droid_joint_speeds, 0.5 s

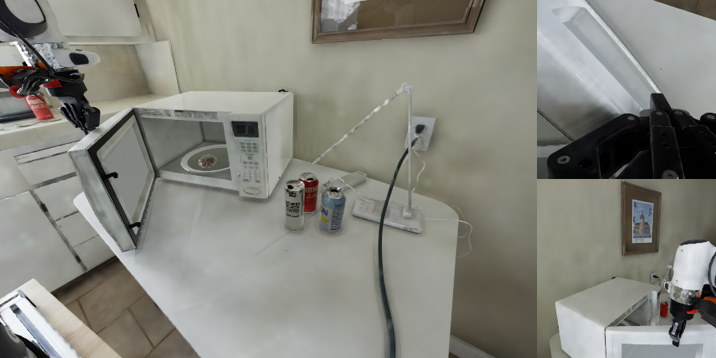R joints -4 -14 46 -136 9 130 30, 361 329 279, 5 1 -100, -10 99 1, 0. Camera 92 -364 457, 75 43 -50, 48 -88 -5

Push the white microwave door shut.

[-0.17, 0.11, -0.34, -0.03, -0.11, 0.25, -0.56, 1.00]
